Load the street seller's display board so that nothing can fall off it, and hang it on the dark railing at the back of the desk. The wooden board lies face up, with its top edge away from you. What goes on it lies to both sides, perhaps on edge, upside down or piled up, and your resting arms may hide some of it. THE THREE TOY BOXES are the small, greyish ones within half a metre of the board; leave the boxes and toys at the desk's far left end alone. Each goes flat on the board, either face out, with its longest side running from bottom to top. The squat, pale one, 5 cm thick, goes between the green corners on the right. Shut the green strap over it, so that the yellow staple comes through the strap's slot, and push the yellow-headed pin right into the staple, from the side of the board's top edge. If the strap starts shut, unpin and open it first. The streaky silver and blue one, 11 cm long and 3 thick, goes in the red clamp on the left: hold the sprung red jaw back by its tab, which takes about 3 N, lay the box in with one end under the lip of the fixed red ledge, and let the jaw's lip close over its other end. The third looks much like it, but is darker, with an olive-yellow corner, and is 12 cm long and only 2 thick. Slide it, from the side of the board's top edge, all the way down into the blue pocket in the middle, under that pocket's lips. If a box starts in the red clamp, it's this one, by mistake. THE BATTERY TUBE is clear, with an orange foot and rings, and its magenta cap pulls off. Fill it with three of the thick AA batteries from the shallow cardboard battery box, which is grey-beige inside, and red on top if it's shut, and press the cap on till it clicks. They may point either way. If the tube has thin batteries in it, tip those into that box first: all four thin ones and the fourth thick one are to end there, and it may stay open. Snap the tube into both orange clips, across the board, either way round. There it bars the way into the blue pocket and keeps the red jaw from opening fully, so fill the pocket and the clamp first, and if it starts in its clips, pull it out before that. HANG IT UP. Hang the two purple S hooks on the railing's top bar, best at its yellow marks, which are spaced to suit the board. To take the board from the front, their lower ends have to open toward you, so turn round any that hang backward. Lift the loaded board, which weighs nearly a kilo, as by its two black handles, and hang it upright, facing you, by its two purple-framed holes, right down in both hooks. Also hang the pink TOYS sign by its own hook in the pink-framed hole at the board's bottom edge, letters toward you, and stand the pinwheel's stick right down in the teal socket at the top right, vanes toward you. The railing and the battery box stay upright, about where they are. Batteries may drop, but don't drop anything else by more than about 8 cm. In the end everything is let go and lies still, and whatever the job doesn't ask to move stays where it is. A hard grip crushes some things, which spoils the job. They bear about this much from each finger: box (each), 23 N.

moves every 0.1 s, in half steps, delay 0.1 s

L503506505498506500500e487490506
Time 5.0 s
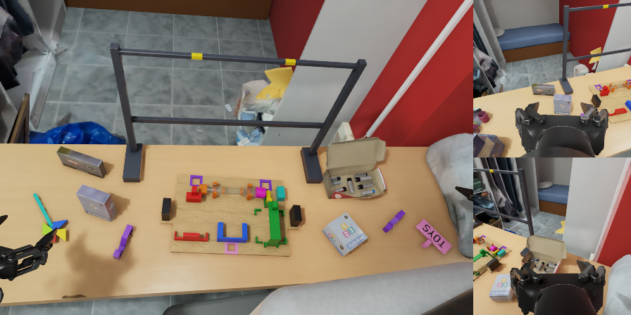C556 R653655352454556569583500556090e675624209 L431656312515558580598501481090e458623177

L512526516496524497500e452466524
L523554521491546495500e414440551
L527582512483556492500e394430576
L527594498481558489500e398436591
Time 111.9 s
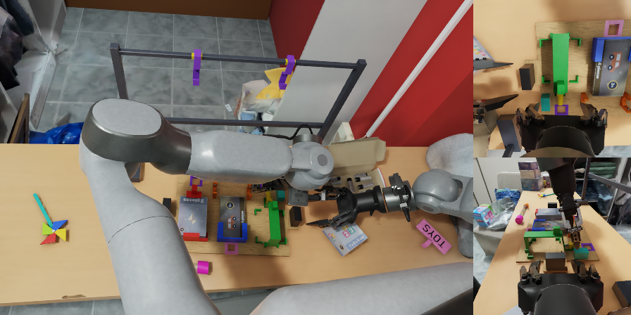C556 R573707349415552499498500600066e691609300 L552711363500596526400500499088e469614327

hold
hold
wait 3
R490506499 L500500500500500498460
R482510499 L500502500500500498460
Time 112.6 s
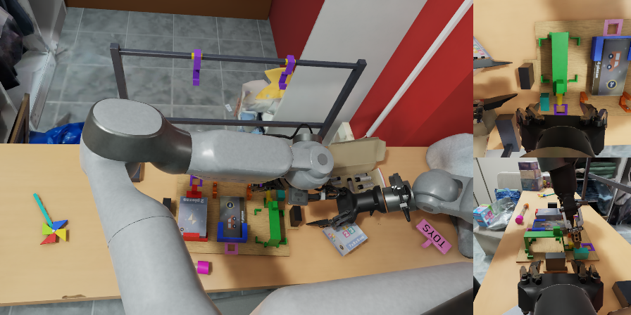C556 R573707349415552499499500600066e690609301 L552711363500597526400500499077e469613327

R476512497 L500502500500500500460e509472507
R476512497 L500502500500500500473e513464508
R474514496 L497502506502500500484
R474514496 L498506502500498500493
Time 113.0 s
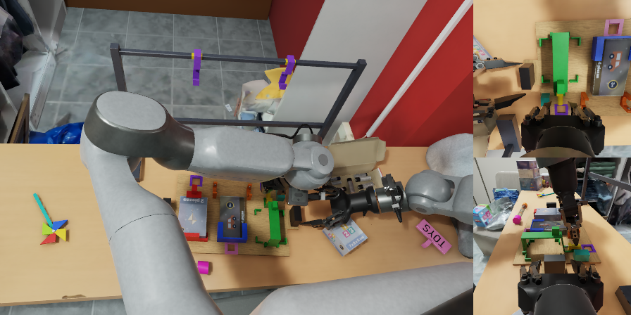C556 R569709349415552500499499600066e689610304 L552711363500596526400500499032e470610328

R485510494
R495504495 L500506500
R498502498 L498508500e508484503
L500516500e509486505
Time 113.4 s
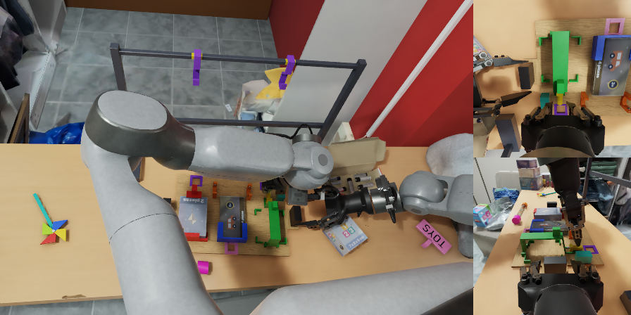C556 R567710349415552499499500600066e687610307 L552712363500597526400500499030e470610328

L499518506
L497516504
L498516502
L499516504
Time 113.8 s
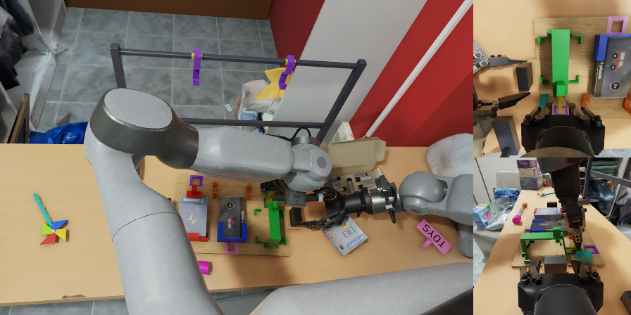C556 R567711349415552499498500600066e687610307 L552714364499596526400500499030e471610328

L499516504
L500512502
L500510500500500500479
L500508500500500500479
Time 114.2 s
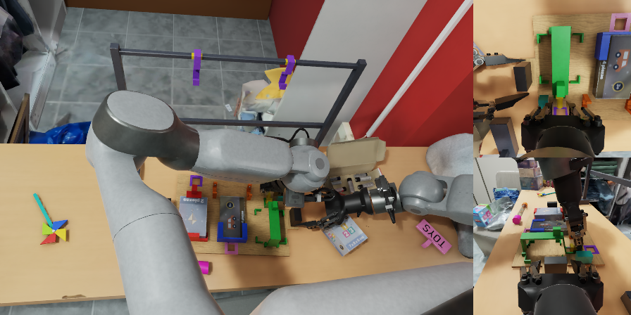C556 R567711349415552499498500600066e687610307 L552716365499596527400500498023e472611328

R500500500500500498468 L500506498500500500483
R500500500500500498468 L500504500500500498493
R498498500502500500478 L500504500500500498494
R500498500502500500488 L500504498500500500494
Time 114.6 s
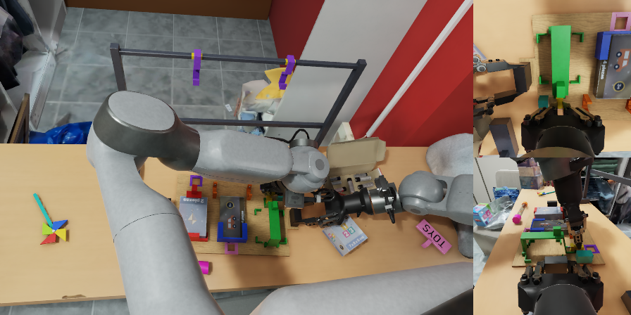C556 R567711349415553499498500600046e687610307 L552717365499596527400500499012e472611328

R500498500500500500488 L500504498
R500498500500500500488 L500504498
L500504502
L501504506
L501504508
L499504510
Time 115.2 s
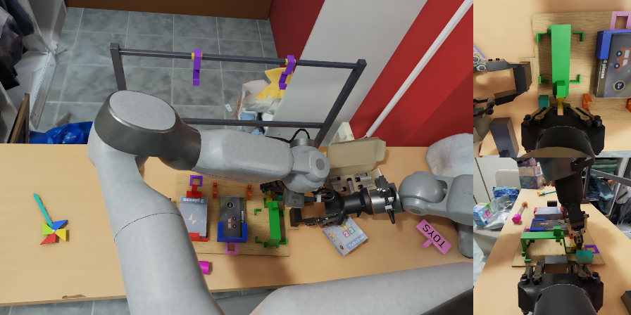C556 R567711349415553499499500600046e687610307 L552717365499596527400499499012e472611329

L498504512
L498502512
L498502512
L498502512
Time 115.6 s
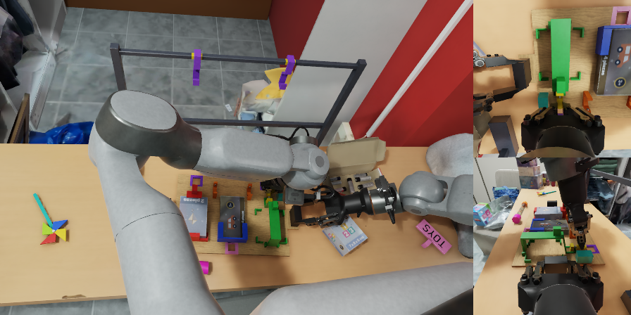C556 R567711349415553499499500600046e687610307 L552717367499596527400500499012e473611329

L499502510
L498502512
L501502510
L501500508
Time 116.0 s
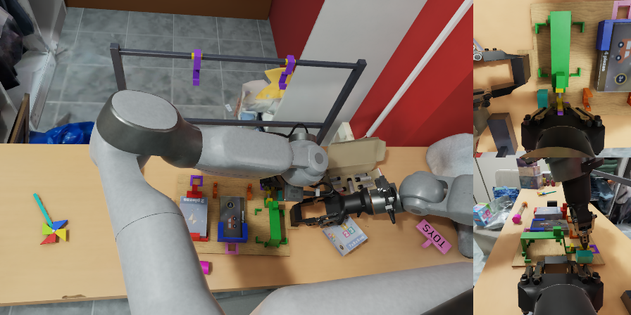C556 R567711349415553499499500600046e688610307 L552717369499596527400500499012e473611329

L501500504
hold
hold
hold
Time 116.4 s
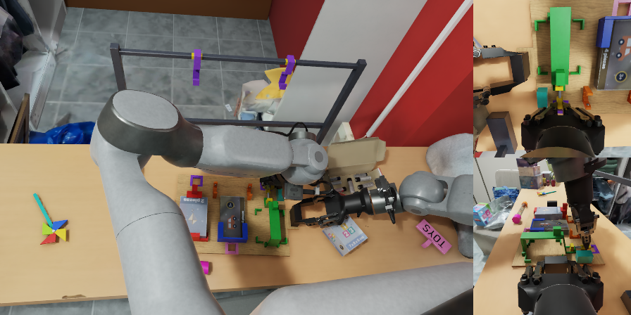C556 R567711349415553499499500600046e688610307 L552717370499596527400500498012e473611329

hold
hold
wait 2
R500500500500500500516 L500490500
R500500500500500500516 L500480502
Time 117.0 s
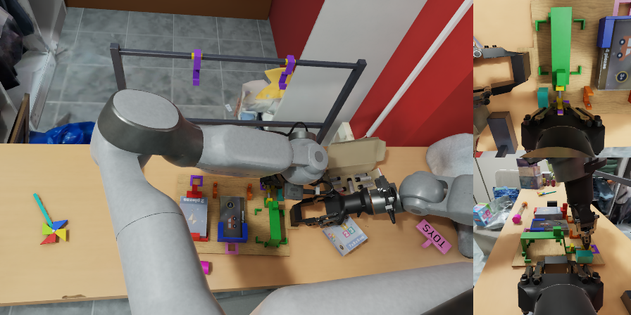C556 R567710349415553499498500600047e688610307 L552717370499596527400500498012e473610329

R502504500500500500513 L498474502
R504506501 L496474501
R514500500 L492476501
R520492499 L492476501
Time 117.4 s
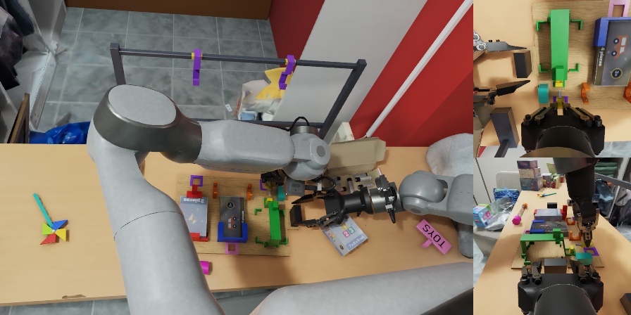C556 R567710348415552498498500600061e688610306 L552712370499596527400500499012e472607329

R524482503 L490476503
R524480503 L490476503
R518476504 L488476502
R511472506 L488476500
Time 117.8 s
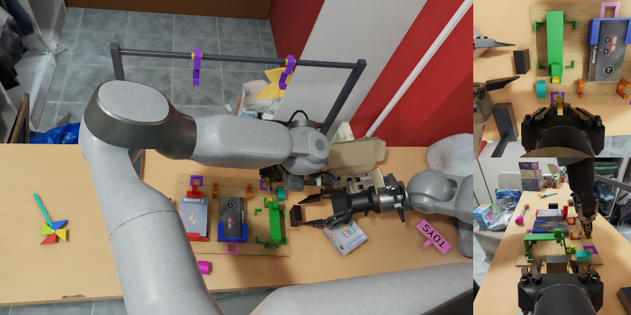C556 R570707348415553498498500600061e690609302 L550708371499596527400500499012e470605328

R505476505502502500470 L492484499
R503484505502502500470 L496494499
R502488502500500500480
R502488502500500500495
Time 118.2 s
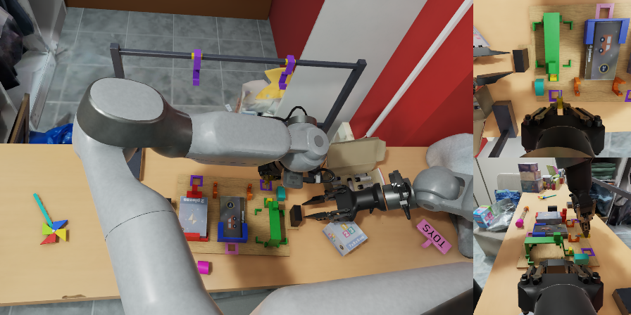C556 R571703348415553499498500600035e691608299 L549706371499596527400500499012e469604327

R501488504
R502488502
R502492502
R502494502
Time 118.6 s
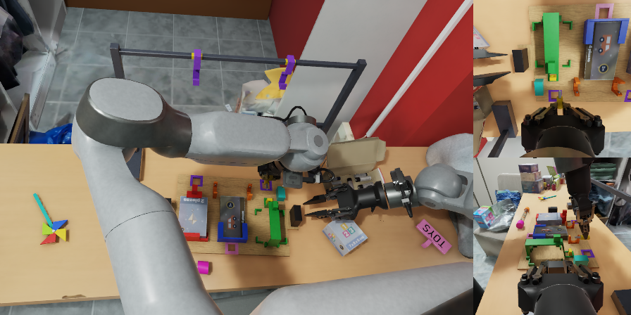C556 R571701348415553499498500600033e692608298 L549706371499596527400500499012e468604327

hold
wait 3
L467494503496496501490e483488492
L384478508489488509490e442454468
L293450507482476512490e401418432
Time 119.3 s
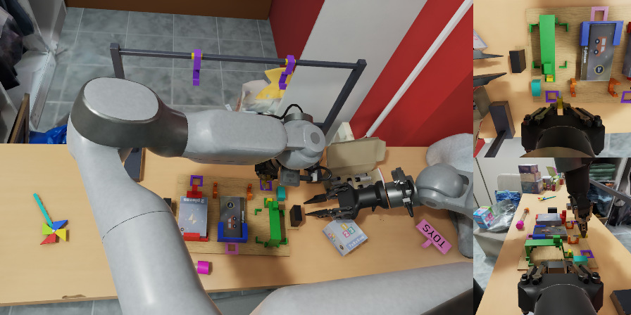C556 R572701349415553499499500600033e692608297 L543705370498597523400498497012e464601324

L257426490477468507490e379402398
L282416468476468497490e386412379
L340424457481472489490e411436387
L408448467489482490490e446466422
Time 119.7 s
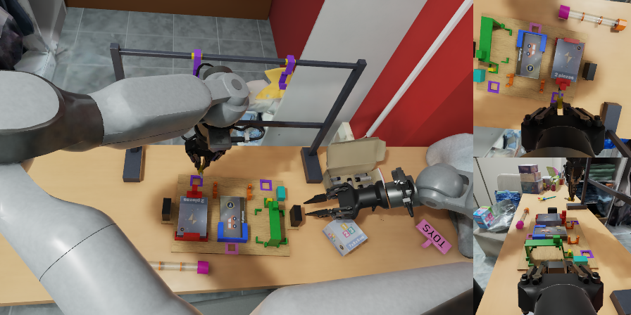C556 R572701349415553499499500600033e692608297 L495689364495600503403496475012e443585305

L466478485497494495490e480486467
L495496495
hold
hold
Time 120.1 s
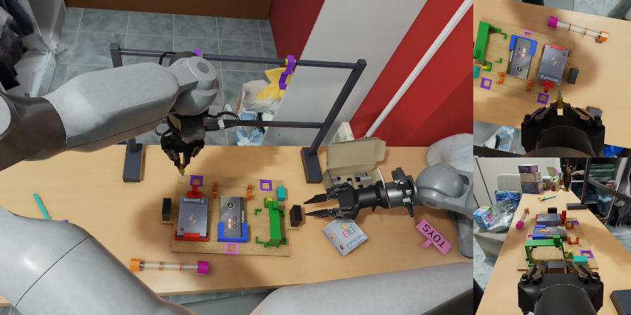C556 R572701349415553499499500600033e692608298 L491686362497600502404498472012e437581297

hold
R487498494505488497500e494500517
R461490478518458486500e474494557
R437482471534426474500e449484604
R433474487545410464500e423470631
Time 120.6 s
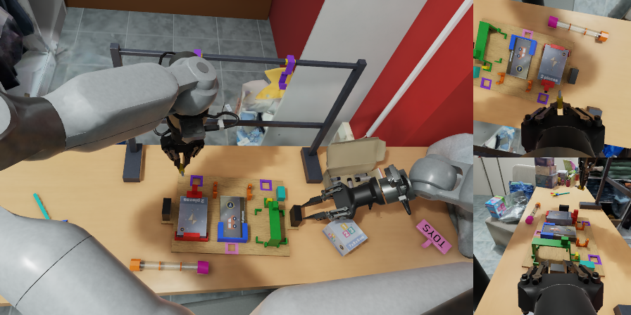C556 R567700344424563482470490595033e686606307 L491686362497600502404498472012e437581297

R448472511552412457500e407458632
R461468531548428462500e410454609
R472474528532454476500e434466569
R484488516516482490500e468484530
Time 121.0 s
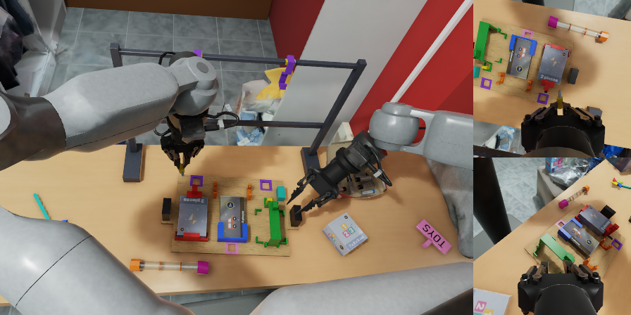C556 R560695347455586474425480563033e674600326 L491686362497600502404498472012e437581297

R495498503505496497500
hold
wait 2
R496504497505490495500e486496514
R491508493514468484500e454488540
